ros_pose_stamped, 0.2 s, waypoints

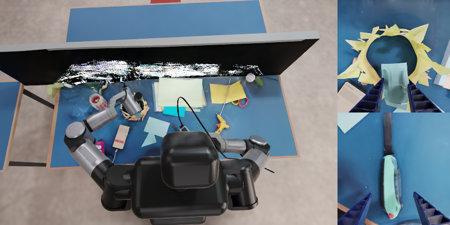R 201 -96 67, 23 16 -96, 55 -84 0, 71. L 430 234 104, 29 11 -95, 36 -93 0, 39. Camera 47 25 1209, 29 0 -96, -4 -100 -1
right_pose: {position: {x: 0.2011, y: -0.0955, z: 0.0675}, orientation: {x: -0.949, y: -0.282, z: -0.134, w: 0.042}}
right_gripper: {position: 0.0707}
left_pose: {position: {x: 0.4304, y: 0.2343, z: 0.1043}, orientation: {x: -0.971, y: -0.181, z: -0.154, w: 0.028}}
left_gripper: {position: 0.0389}

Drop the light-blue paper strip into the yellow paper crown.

right_pose: {position: {x: 0.2013, y: -0.0956, z: 0.0678}, orientation: {x: -0.949, y: -0.282, z: -0.134, w: 0.043}}
right_gripper: {position: 0.0694}
left_pose: {position: {x: 0.4356, y: 0.2359, z: 0.1044}, orientation: {x: -0.971, y: -0.180, z: -0.154, w: 0.028}}
left_gripper: {position: 0.0000}
